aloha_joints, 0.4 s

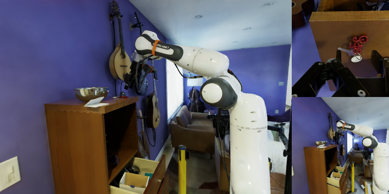R joints -5 2 -16 -68 10 97 -20, 603 -171 668, 47 1 -88, -3 100 -1, 53. Camera 117 612 715, 42 -90 -12, -91 -42 -4
[-0.080, 0.038, -0.279, -1.191, 0.180, 1.690, -0.348, 0.61]

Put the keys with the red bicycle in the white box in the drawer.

[-0.119, 0.144, -0.295, -1.046, 0.239, 1.635, -0.393, 0.62]
